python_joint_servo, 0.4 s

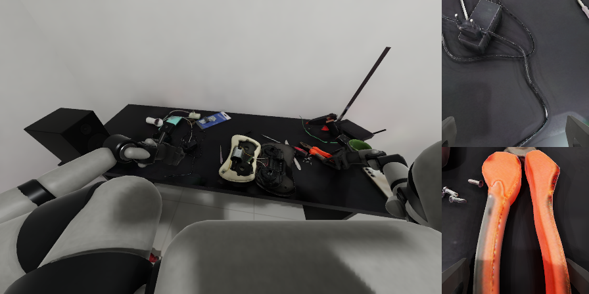R joints -17 39 11 -50 -2 -1 -67, 547 -476 14, 53 44 -72, 62 -78 -2, 62. L joints 15 81 13 -138 74 41 6, 480 252 135, 61 -28 -74, -42 -91 0, 75. Torso joints 692. Base. Camera 64 59 591, 70 0 -71, 0 -100 0
right.servo_j([-0.293, 0.676, 0.196, -0.873, -0.041, -0.013, -1.172])
right.gripper.move(0.062)
left.servo_j([0.269, 1.415, 0.221, -2.412, 1.289, 0.713, 0.104])
left.gripper.move(0.075)
torso.move(0.692)
base.move(0.000, 0.000, 0.000)

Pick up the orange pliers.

right.servo_j([-0.293, 0.672, 0.199, -0.871, -0.045, -0.022, -1.172])
right.gripper.move(0.015)
left.gripper.move(0.076)
